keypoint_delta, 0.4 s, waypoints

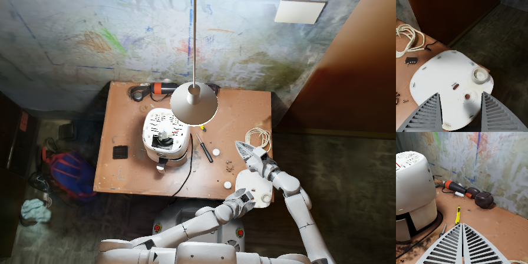R 203 1380 426, -53 50 69, 80 0 61, 0. L 263 1513 203, 51 79 35, 57 0 -82, 67. Camera 1616, 1 94 33, 100 -2 0

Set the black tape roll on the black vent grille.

R500500500500500500500500500 L586514500495502491509502490
